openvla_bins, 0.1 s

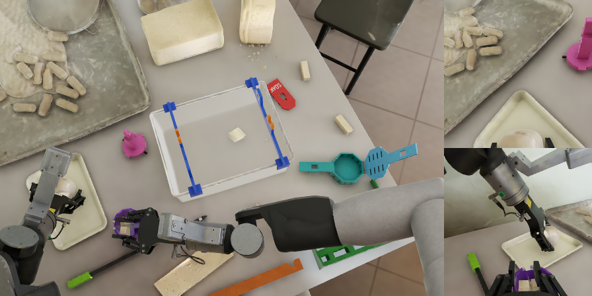R -202 161 884, -98 -6 18, 12 -94 33, 25. L -351 91 958, -8 -31 95, 93 32 19, 70. Camera 968, 0 -33 -94

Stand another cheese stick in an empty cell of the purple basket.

137 125 120 127 130 127 97 129 130 122 128 128 128 255
